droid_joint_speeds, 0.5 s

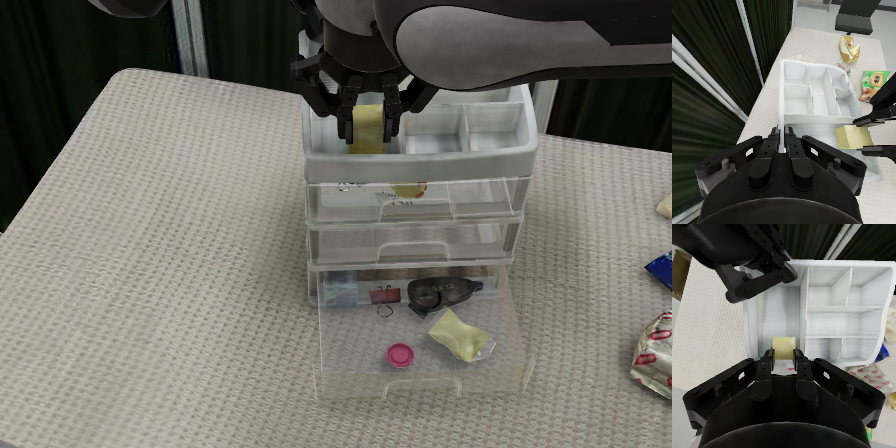R joints 143 -58 -87 -118 -70 106 19, 469 113 233, 18 3 -98, 28 -96 2, 26. L joints -9 9 9 -122 -52 130 64, 591 147 231, 17 -58 -79, -96 -28 0, 5. Camera -130 0 769, 65 16 -74, 23 -97 0

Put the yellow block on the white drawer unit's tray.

[-0.01, 0.00, 0.00, -0.01, 0.00, 0.01, 0.00, 0.47, 0.00, 0.00, 0.00, 0.00, 0.00, 0.00, 0.00, 1.00]
